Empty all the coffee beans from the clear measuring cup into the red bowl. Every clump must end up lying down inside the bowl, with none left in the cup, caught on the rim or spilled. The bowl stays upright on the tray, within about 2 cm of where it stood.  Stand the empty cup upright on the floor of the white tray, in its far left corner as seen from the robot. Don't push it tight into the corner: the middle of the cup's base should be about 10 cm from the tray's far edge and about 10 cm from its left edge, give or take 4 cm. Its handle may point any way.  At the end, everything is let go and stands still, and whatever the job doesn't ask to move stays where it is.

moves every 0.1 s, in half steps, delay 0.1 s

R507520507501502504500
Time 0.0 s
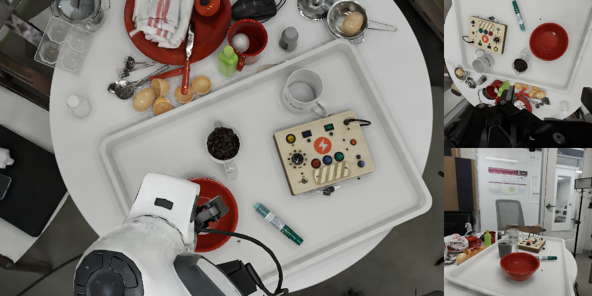C579 R487713262514596524415524454083e552623157

R512542512503502506500
R521568521507504511500
R528584528508506513500
R530582529508506513500
R532584529508506513500
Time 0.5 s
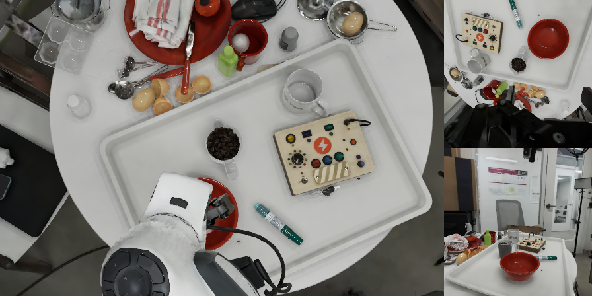C579 R490724265509596526413520455083e552622159

R532582531508508513500
R532584533510508514500
R532588533510508512500
R532590533510506512500
R530590532509506511500
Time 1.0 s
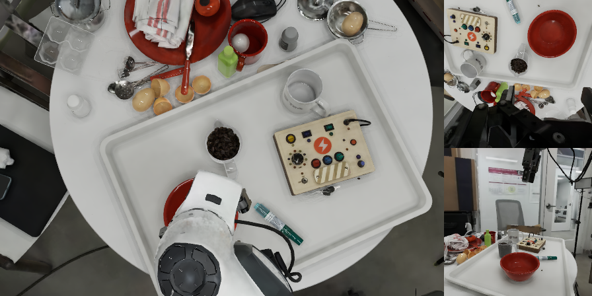C579 R495740270502595530410515459083e551623165

R527590534509508511500
R527592534508508513500
R525592536508508513500
R523594536506508513500
R521594535506508513500
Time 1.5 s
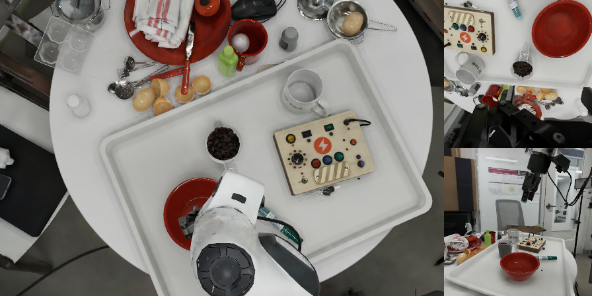C579 R500755275498594535408512463083e549624177

R519594537506508513500
R516592543506508513500
R513594548504508513500
R509594552504508513500
R503594553505508511500
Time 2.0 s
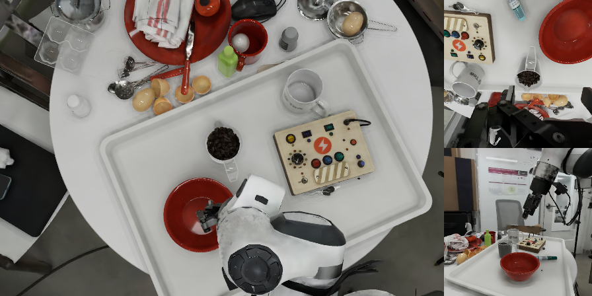C579 R506772278493592539406507467083e549630195

R496570546505506509500
R493572548505506509500
R491568547505506509500
R492556541505506509500
R494554544505506509500
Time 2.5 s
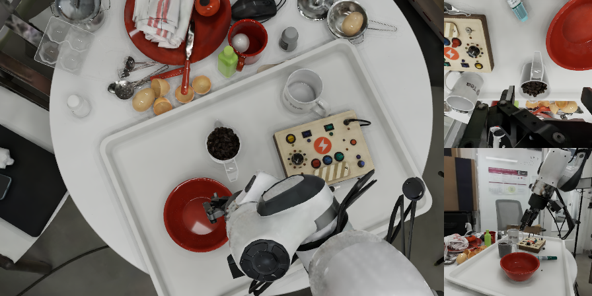C579 R507786283491591541405504471083e546639210

R494548540505506507500
R495542538505506507500
R495536536505506507500
R494530531505506507500
R494524527503504505500
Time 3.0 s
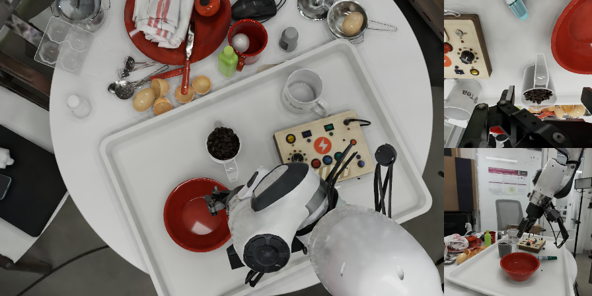C579 R507795287490590543403502474083e549646219

R494520525503504505500
R496518526503502505500
R497516524503502505500
R497516524504504503500
R497510520
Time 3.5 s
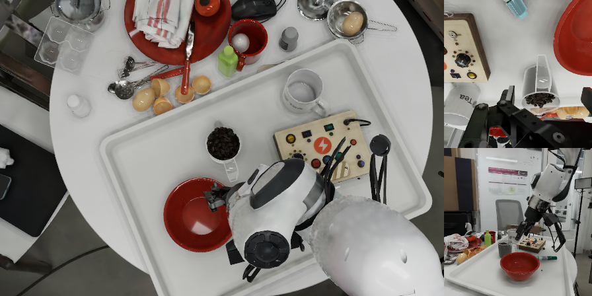C579 R507798289489589544403500476083e550649222

R496506518
R496502516
R496500514
R498498514
R498498514
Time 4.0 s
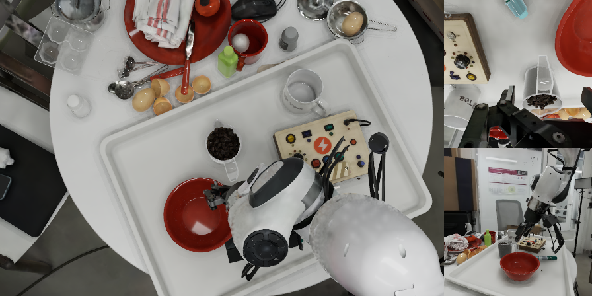C579 R507799290490589544403501476083e551650223

R498500512
R499500508
hold
hold
hold
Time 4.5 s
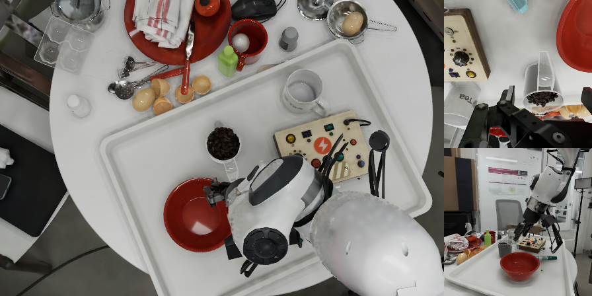C579 R507799292489589545403500477083e551651224

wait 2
R497516506500496500492
R495528509500494500492
R492538513500494502494
R492536511
R492532511500498502493
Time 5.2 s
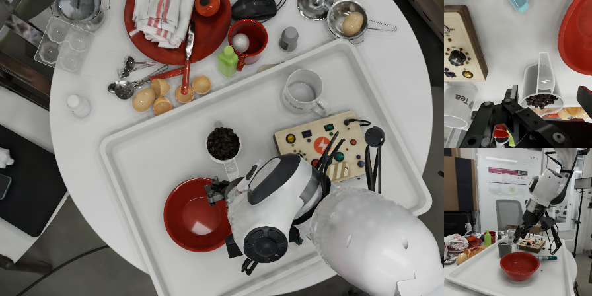C579 R506802293488588545403500474075e552653225

R492528511500498500493
R492522511500498500495
R493520509
R495520509
R497514506
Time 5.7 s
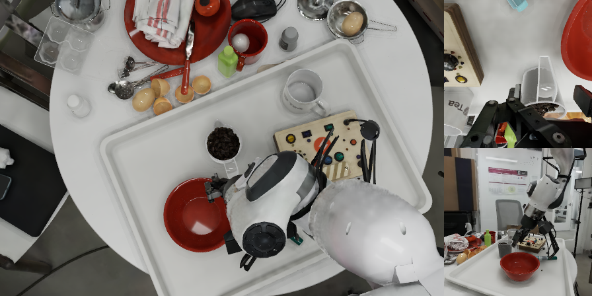C579 R505807295487588545404500474068e553658229

R497514506498498500494
R499514506498498500494
R499510504500498500478
R500508502500498500482
R500504500498498500485
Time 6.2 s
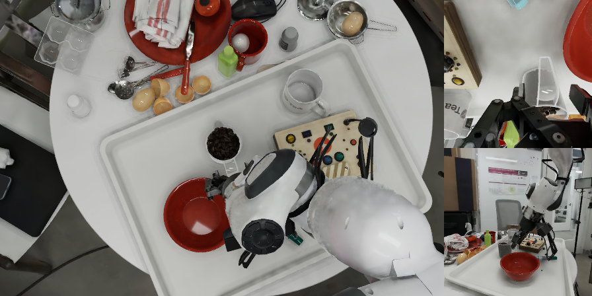C579 R505809296487588545404499474049e553660230

R500502500498498500495
hold
hold
R501502496
R501502496
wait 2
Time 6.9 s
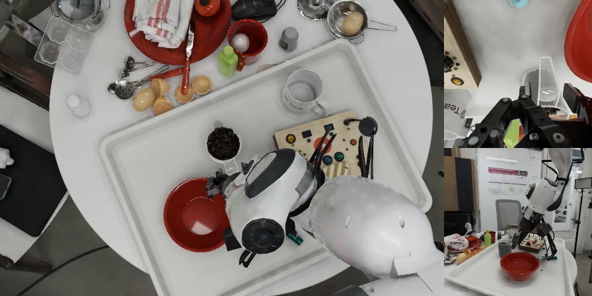C579 R505809296487588545404500473044e553660231

hold
R502500500500500500460
R504500501500502500460
R504500501500502500460
R502500500500502500469
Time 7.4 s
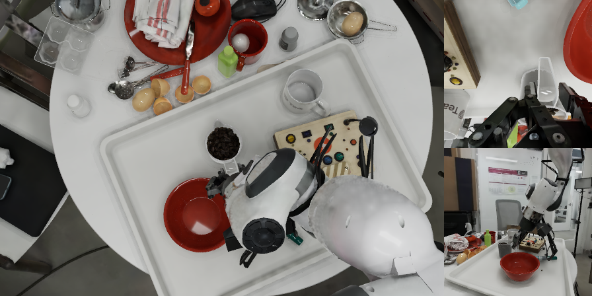C579 R505809296487588545404499472026e553660231

R502500498500500498474
R502500498500500498474
R502500498500500498474
hold
hold
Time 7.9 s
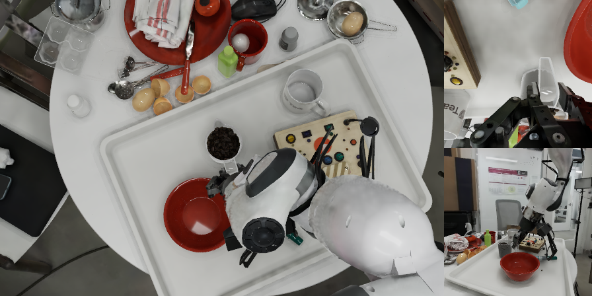C579 R505809296487588545404499473026e553660231

hold
hold
hold
hold
hold
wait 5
